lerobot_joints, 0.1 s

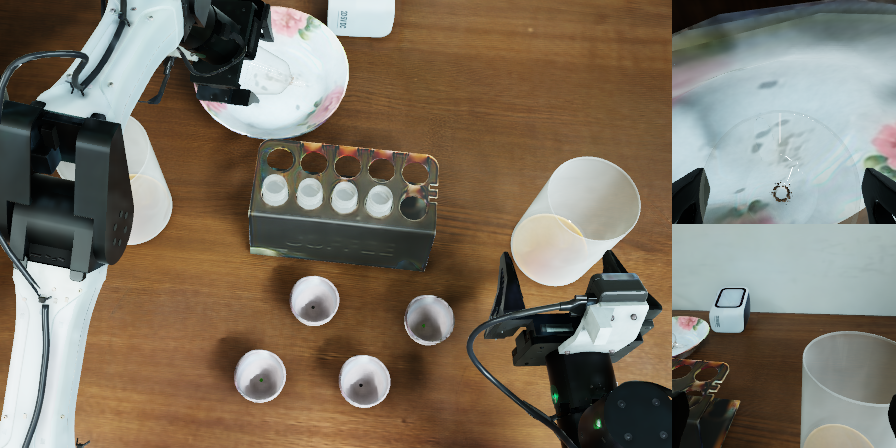R joints 1 1 1 -5 -2 3, 245 -238 184, 99 7 -9, 6 -100 -4, 99. L joints -13 149 132 -53 21 -91, 553 74 43, 24 -42 -88, 92 -19 34, 77. Camera 4 3 856, 38 -4 -92, 1 -100 4
{"right_j1.pos": 0.5, "right_j2.pos": 1.3, "right_j3.pos": 0.8, "right_j4.pos": -5.2, "right_j5.pos": -1.8, "right_j6.pos": 2.9, "right_grip.pos": 100, "left_j1.pos": -12.8, "left_j2.pos": 148.6, "left_j3.pos": 132.1, "left_j4.pos": -53.1, "left_j5.pos": 21.2, "left_j6.pos": -90.6, "left_grip.pos": 78}

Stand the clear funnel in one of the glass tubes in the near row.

{"right_j1.pos": 0.5, "right_j2.pos": 1.3, "right_j3.pos": 0.8, "right_j4.pos": -5.2, "right_j5.pos": -1.8, "right_j6.pos": 2.9, "right_grip.pos": 100, "left_j1.pos": -12.8, "left_j2.pos": 148.6, "left_j3.pos": 132.1, "left_j4.pos": -53.2, "left_j5.pos": 21.2, "left_j6.pos": -90.6, "left_grip.pos": 69}
